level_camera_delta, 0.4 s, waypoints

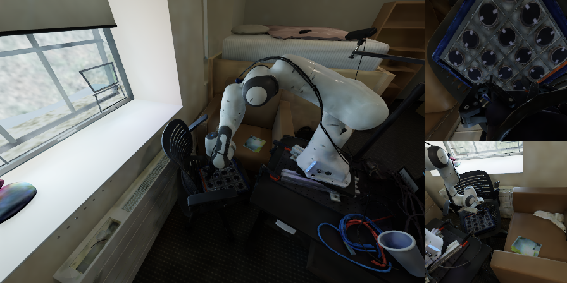R 15 858 666, 6 100 1, -49 4 -87, 79. Camera 618, 0 65 76, 100 0 0

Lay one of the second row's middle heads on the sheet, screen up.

R514512497499497502501
